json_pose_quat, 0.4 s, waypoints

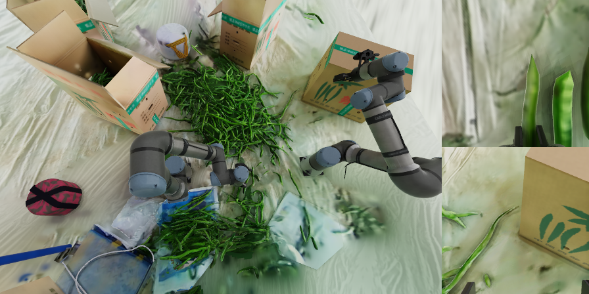R 382 -516 429, 49 -1 -87, -1 -100 1, 88. L -100 95 38, 0 0 -100, -41 -91 0, 15. Camera -295 231 1208, 37 -5 -93, -6 -100 3
{"right": {"position": [0.382, -0.516, 0.429], "rotation": [0.005, 0.968, -0.006, 0.252], "gripper": 0.088}, "left": {"position": [-0.100, 0.095, 0.038], "rotation": [0.000, -0.977, 0.212, 0.001], "gripper": 0.015}}

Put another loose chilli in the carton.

{"left": {"position": [0.023, 0.018, 0.088], "rotation": [-0.009, -0.998, 0.059, -0.021], "gripper": 0.014}}
